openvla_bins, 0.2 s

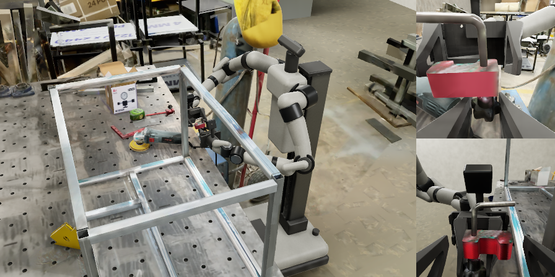R -44 -75 1954, 46 46 -76, -89 28 -37, 75. L -27 -42 1974, -45 -54 71, 89 -27 36, 27. Camera 1217, 0 -83 -56

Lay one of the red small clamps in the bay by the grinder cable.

113 114 152 131 127 129 216 133 145 112 107 138 129 0
